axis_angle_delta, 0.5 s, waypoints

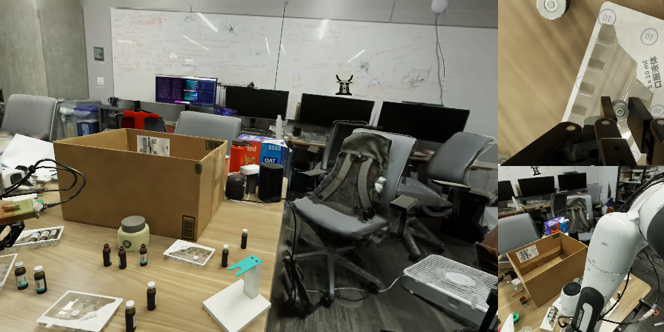R 375 325 47, 6 11 -99, -86 51 0, 13. Camera 27 -302 449, 95 17 -27, 20 -97 9

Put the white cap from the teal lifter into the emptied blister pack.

position: 0.4 0.6 -2.6; rotation: 0.12 -0.37 -0.92 1.3; gripper: 0.0
